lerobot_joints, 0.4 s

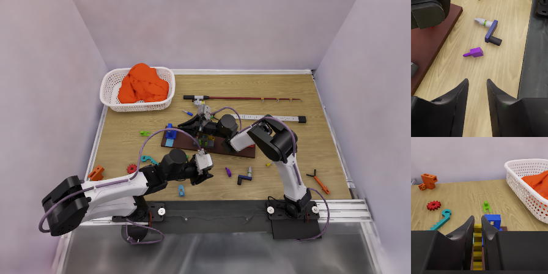R joints 43 127 60 80 -38 7, 316 142 141, 14 97 18, 99 -14 1, 10. L joints -58 57 18 16 16 7, 130 22 105, 24 -89 -39, -97 -25 -1, 27. Camera -183 49 938, 49 -1 -87, -1 -100 1
{"right_j1.pos": 43.2, "right_j2.pos": 126.7, "right_j3.pos": 59.5, "right_j4.pos": 80.0, "right_j5.pos": -38.2, "right_j6.pos": 6.9, "right_grip.pos": 12, "left_j1.pos": -58.0, "left_j2.pos": 57.2, "left_j3.pos": 17.7, "left_j4.pos": 15.8, "left_j5.pos": 15.8, "left_j6.pos": 7.3, "left_grip.pos": 31}

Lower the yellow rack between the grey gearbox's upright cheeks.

{"right_j1.pos": 42.9, "right_j2.pos": 119.1, "right_j3.pos": 59.6, "right_j4.pos": 62.3, "right_j5.pos": -38.5, "right_j6.pos": 0.5, "right_grip.pos": 10, "left_j1.pos": -58.0, "left_j2.pos": 57.2, "left_j3.pos": 17.7, "left_j4.pos": 15.8, "left_j5.pos": 15.8, "left_j6.pos": 7.3, "left_grip.pos": 31}
